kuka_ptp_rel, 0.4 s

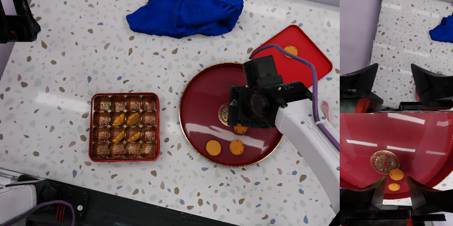R joints 25 110 76 -47 3 16, 317 -154 32, 16 2 -99, 15 -99 0, 57. L joints 18 83 78 -41 4 4, 370 416 219, 68 15 -71, 22 -98 0, 89. Camera 145 19 735, 21 4 -98, 22 -97 1

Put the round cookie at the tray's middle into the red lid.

R: PTP_REL {A1 -0.03, A2 0.29, A3 -0.58, A4 0.91, A5 -0.05, A6 0.02}
